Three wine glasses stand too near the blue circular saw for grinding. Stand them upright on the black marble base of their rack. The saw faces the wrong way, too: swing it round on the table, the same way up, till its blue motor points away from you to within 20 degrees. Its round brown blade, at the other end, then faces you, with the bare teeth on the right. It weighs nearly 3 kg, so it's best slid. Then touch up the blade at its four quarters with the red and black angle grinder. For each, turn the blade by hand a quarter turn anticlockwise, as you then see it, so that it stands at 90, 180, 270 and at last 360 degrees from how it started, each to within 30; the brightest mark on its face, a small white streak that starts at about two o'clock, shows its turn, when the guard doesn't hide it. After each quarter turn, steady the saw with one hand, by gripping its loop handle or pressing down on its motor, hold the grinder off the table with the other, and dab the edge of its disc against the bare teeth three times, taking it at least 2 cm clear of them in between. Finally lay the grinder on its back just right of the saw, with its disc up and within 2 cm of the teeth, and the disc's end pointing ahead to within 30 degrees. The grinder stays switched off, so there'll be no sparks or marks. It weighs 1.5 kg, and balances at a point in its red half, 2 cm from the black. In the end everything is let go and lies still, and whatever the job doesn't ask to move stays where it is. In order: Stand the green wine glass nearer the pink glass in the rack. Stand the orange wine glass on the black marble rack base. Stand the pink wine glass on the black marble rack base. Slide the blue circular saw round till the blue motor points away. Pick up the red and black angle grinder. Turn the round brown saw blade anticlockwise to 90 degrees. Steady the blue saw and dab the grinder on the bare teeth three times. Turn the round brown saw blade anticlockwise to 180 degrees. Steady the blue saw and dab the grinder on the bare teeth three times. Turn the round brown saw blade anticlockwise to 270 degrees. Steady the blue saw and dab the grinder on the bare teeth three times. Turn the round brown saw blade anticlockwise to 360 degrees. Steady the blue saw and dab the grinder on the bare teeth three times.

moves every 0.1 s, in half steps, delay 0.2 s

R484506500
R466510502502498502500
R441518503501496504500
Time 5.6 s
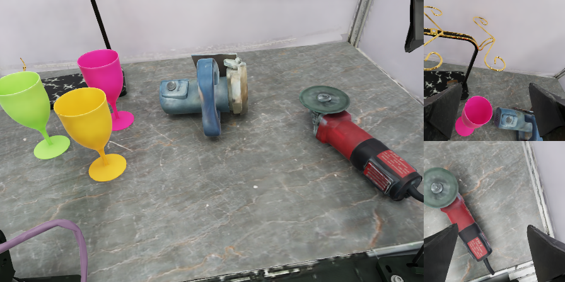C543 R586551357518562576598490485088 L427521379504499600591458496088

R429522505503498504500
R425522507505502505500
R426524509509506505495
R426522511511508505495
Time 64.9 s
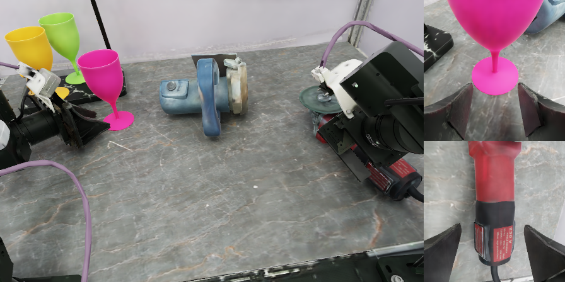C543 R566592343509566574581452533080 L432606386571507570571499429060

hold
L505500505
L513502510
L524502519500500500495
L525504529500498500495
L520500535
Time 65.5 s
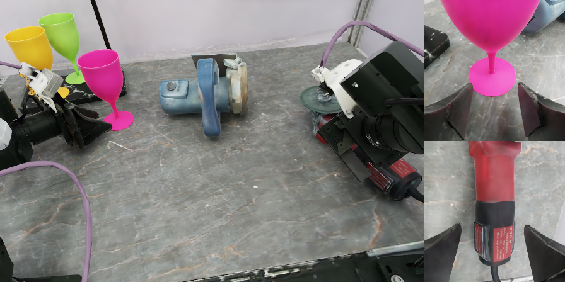C543 R566592343509566574581452533080 L434606386572507569569498428059

L508496535504492500500
L502494531504492500495
L500494530504492500495
L500490530504492500500
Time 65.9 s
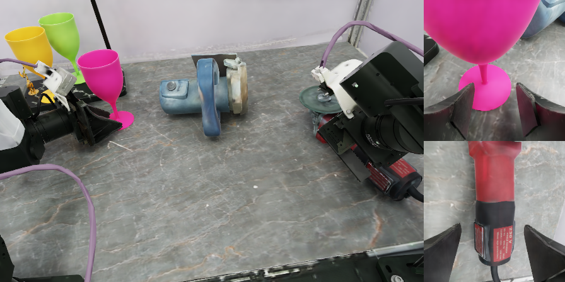C543 R566592343509566574581452533080 L439607388573508568568497427055

L502490531506494501500
L502490531504494500500
L501492528504494500500
L497492524504492500478
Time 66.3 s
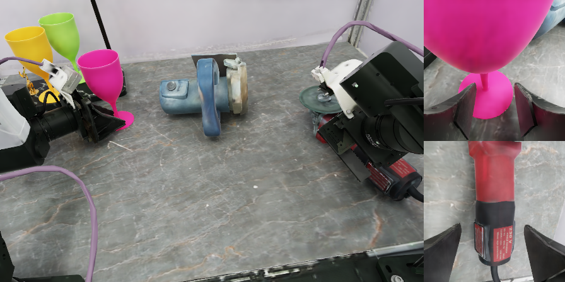C543 R566592343509566574581452533080 L441607390573508568568497427051

L494494517502492500478
L492494515502494500484
L492494513502494500500
L492494513502494500500
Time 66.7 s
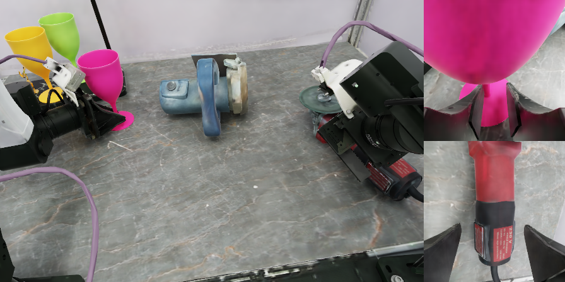C543 R566592343509566574581452533080 L442607392573508568569498427029

L493494511
L495494509
L497496506502498500472
L500496504502500500472
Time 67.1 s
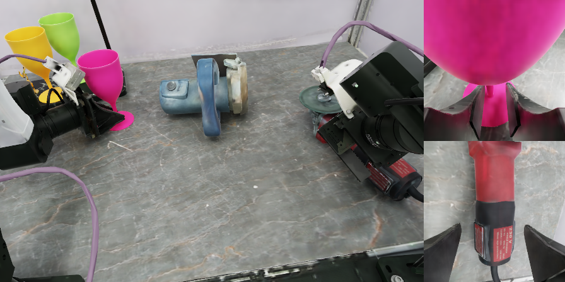C543 R566592343509566574581452533080 L441607393571508570570498429029

L500498502502500500484
L500498500502502500493
L500498500502502500493
L500498500502502500493
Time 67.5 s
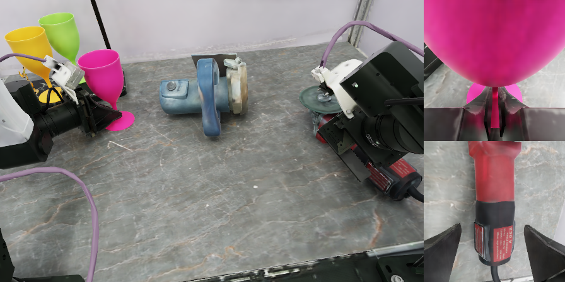C543 R566592343509566574581452533080 L441607394571508570571498429008

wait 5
L500484498
L500470500
L500438500
L498406502
L495396511502492502493
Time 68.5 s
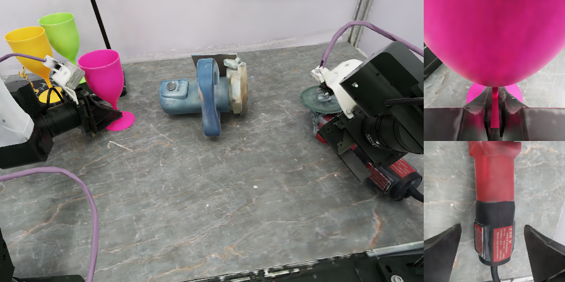C543 R566592343509566574581452533080 L441606394571508570570498429008

L492410517498484502493
L490456533490468501493
L488488551486454500493
L488502561486442498493
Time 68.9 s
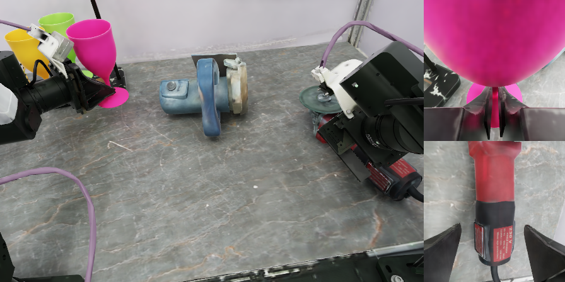C543 R566592343509566574581452533080 L440591396571504571570504429008

L486500565488436499493
L484498563490430497493
L482496560492428497493
L479496554493426495493
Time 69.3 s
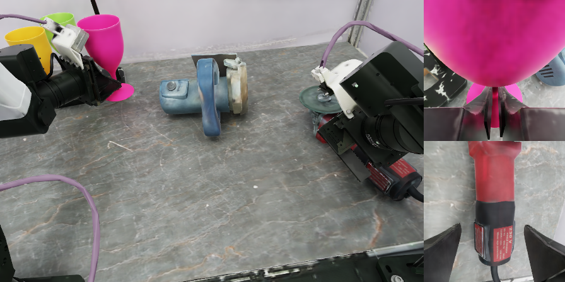C543 R566592343509566574581452533080 L442591402554510583584500445008

L476498547493426495493
L471502541493426495493
L470506535493426495493
L463510526493424495493
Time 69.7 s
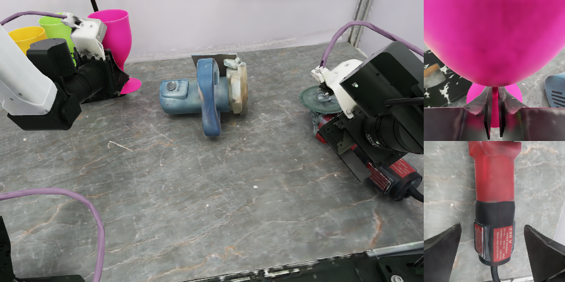C543 R566592343509566574581452533080 L444591408533512594594498467008

L458508517494424497493
L445502507496424500493
L436496500500424500493
L418490494504426502493
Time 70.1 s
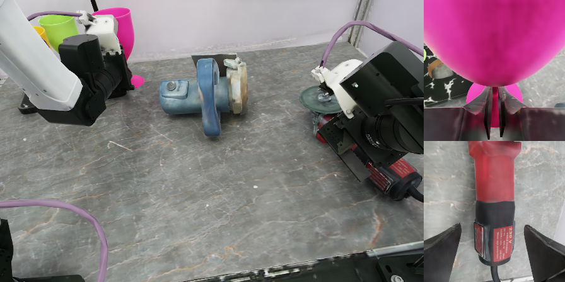C543 R566592343509566574581452533080 L444592412502514599600496498008

L407486488507430505493
L402492496507440505493
L402492508509450505493
L416498530512464503493
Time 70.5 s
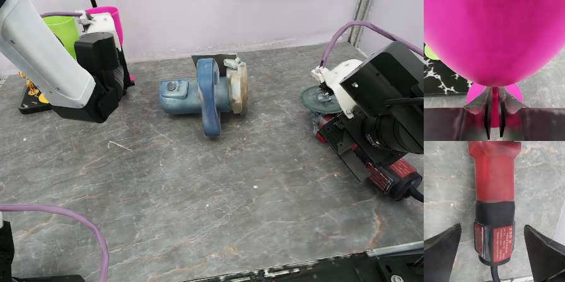C543 R566592343509566574581452533080 L436591412474513596596498527008

L426502541510474503493
L441506541508482503493
L461498525506488503493
L471494521506492503493
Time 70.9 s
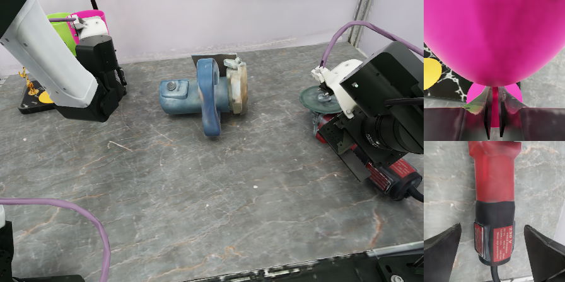C543 R566592343509566574581452533080 L427594417460510591592498540008

L475492521506494503493
L475494525506494503493
L473498521506494503493
L476498517504494502493
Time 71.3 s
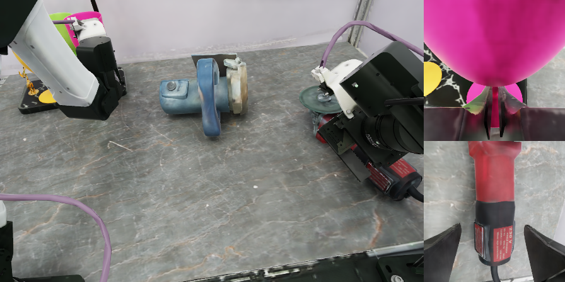C543 R566592343509566574581452533080 L424596420458510590591498542008

L478494515504496502493
L480492518504496502493
L480492518503496504493
L482494514503496504493
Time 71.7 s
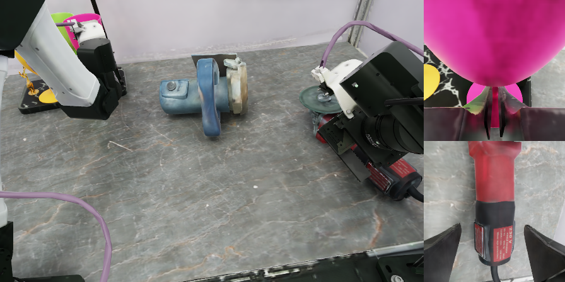C543 R566592343509566574581452533080 L422598423457509590590498543008

L485494508
L488492502
L488490502
L488490502
